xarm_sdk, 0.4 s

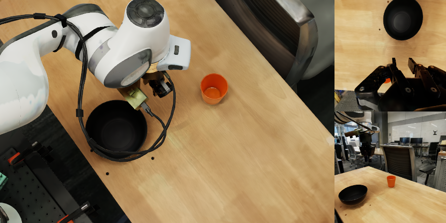R 528 7 252, -3 -6 -100, -4 100 -6, 32. Camera 289 -360 1478, 18 23 -96, 79 -61 0
arm.set_servo_cartesian([527.7, 7.1, 252.4, -176.5, -1.9, -178.1])
arm.set_gripper_position(330)

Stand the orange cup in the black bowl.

arm.set_servo_cartesian([652.3, 0.2, 180.2, -173.7, -0.7, -179.4])
arm.set_gripper_position(329)
